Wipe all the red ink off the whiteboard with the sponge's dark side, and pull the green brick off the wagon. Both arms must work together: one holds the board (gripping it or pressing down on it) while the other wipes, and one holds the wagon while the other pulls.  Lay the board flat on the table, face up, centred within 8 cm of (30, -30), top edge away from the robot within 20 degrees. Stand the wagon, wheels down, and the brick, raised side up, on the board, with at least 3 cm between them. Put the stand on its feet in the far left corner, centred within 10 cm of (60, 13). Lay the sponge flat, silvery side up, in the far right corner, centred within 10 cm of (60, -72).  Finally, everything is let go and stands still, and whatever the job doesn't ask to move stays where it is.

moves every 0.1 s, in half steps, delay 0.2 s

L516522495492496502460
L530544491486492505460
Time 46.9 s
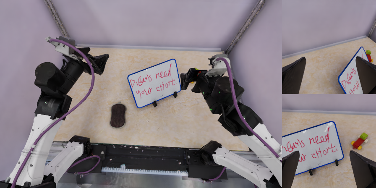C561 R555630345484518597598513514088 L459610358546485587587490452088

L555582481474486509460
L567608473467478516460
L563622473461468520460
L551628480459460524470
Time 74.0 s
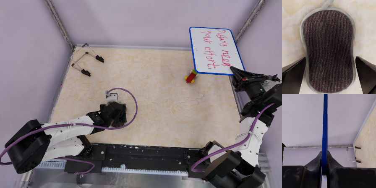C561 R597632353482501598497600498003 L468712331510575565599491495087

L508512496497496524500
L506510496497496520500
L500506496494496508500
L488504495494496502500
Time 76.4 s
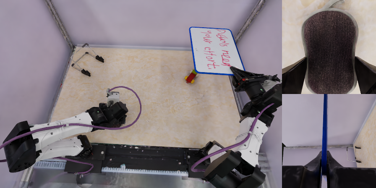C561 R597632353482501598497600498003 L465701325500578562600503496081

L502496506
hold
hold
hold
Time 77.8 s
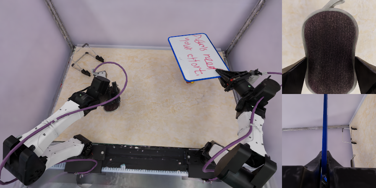C561 R582642357453506588500600493003 L462679347517576563596472508081

R394574499498438492498 L535396572497526434490
R396574497498438492498 L539410556497524434490
R398568499498438492498 L540414550497522432490
R400558499502438492498 L544426540497520430490
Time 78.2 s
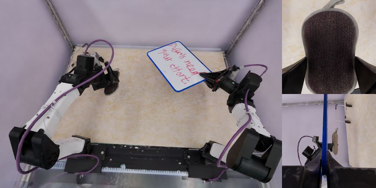C561 R567654358430512571505599489003 L463665362538569561585447507081

R400552497502436492498 L544428540501516428490
R400556493498434494498 L544430538505514428490
R399562489494434496498 L544428536507514428490
R399566483492434498498 L542432534507512428490
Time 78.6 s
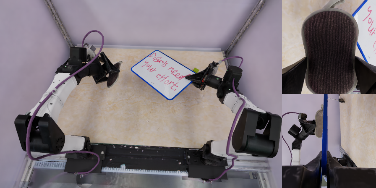C561 R555662361416515552512599492003 L466661368555561557569429509081

R399568477490434498498 L539442530505512428490
R401566472486432501498 L535448526503512428490
R403562470486432501498 L531446527503512430490
R418550462484440505498 L523444521507512440490
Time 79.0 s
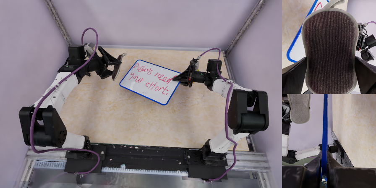C561 R541672364406521527520598495003 L472655375570542558545411511081

R434540451480448507498 L517444513510512452490
R447526444478456509498 L512448505510512459490
R452514450476458511498 L508454502510512465490
R442528455477456513498 L508466500509512468490
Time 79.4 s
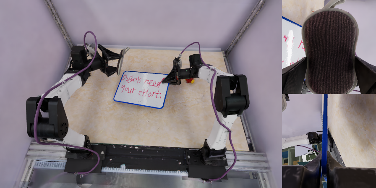C561 R529683366404528501528596502003 L476651381579522558518403513081

R434546455473452513498 L506474496507510472490
R448566448471464515498 L504478490507510480490
R467570443469476517498 L501480484509510488490
R489550440469488519498 L501484482510512494490
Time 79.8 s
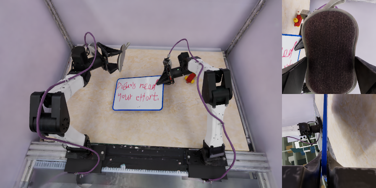C561 R521694368406530482529595509003 L477648384580512558505401514081

R498542456477494515498 L499492482510512496490
R498538462481496513498 L499496482508510498490
R498538466480496509498 L499498482508510498490
R499536468482496507498 L501500482506510500490
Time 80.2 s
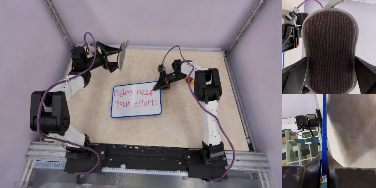C561 R520701365405522477522597505003 L477646383581509558502401512081

R501538468482498505498 L499500488504506500490
R501530470482498503498 L498498494
R501522472484498499498 L496500498
R499516470487498487540 L496500500
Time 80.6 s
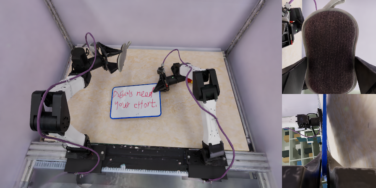C561 R519704364405519476518598504003 L478646381584507555502401510081

R501514470489498472540
R501512470492498460540
R501492478496500454540
R497478480500500454540
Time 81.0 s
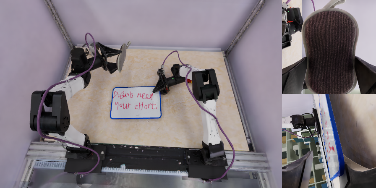C561 R521709363407527476527596504044 L477646381584507554502400510081

R495480476500500454530
R501504472498500448508
R502514466492502448500
R521510467488502460500
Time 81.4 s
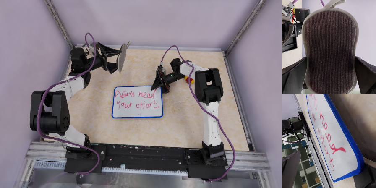C561 R521706365413545480543589512086 L477646381584507554502400510081

R539506472487500471500
R557502475485500483500
R567500479483500487500
R577498482486500491500
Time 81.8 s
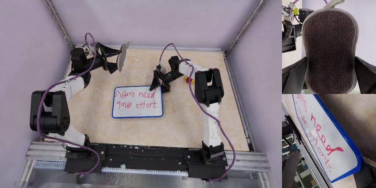C561 R522707365421558481557581514087 L477646381584507554502400510081

R577496484486498493500
R565498477484494497500
R553502470480492497500
R534510460476492497500
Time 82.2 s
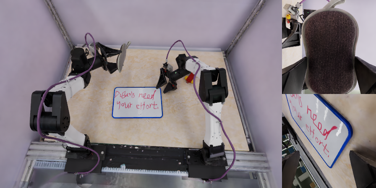C561 R532706369422561486560579514087 L477646381583507555502401510081

R520514453474494497500
R508512454476494499500
R502508456478496499500
R502508458478496499500
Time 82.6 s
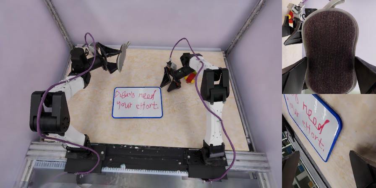C561 R537706370423562484560579515087 L477646381583507555502400510081

R502508460478496499500
R502508462478498499500
R500508466482498499500
R501504474486500501500
